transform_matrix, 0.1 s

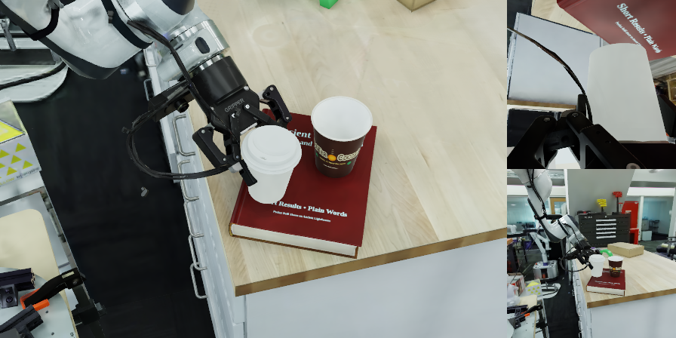R 464 78 134, 24 -79 -57, 96 29 -1, 69. Camera 200 -456 871, 26 57 -78, 91 -41 0
matrix: -0.171 0.956 0.238 0.464 0.542 0.293 -0.788 0.078 -0.823 -0.005 -0.568 0.134; gripper: 0.069

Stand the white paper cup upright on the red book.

matrix: -0.170 0.956 0.239 0.467 0.543 0.293 -0.787 0.079 -0.823 -0.004 -0.569 0.133; gripper: 0.068
